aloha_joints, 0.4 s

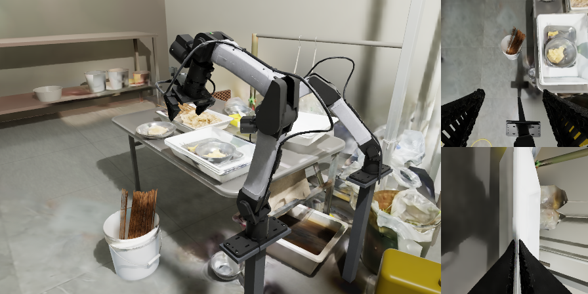R joints 36 132 100 -64 67 13, 430 -190 93, 49 -78 -39, 12 -38 92, 8. L joints 13 77 100 -83 5 12, 279 360 315, 50 3 -87, 0 -100 -3, 94. Camera -523 845 614, 72 -56 -40, -61 -79 0
[0.221, 1.344, 1.746, -1.453, 0.090, 0.202, 1.00, 0.625, 2.311, 1.742, -1.117, 1.167, 0.228, 0.09]

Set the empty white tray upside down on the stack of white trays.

[0.221, 1.344, 1.746, -1.453, 0.090, 0.202, 1.00, 0.624, 2.270, 1.752, -1.160, 1.271, 0.219, 0.00]
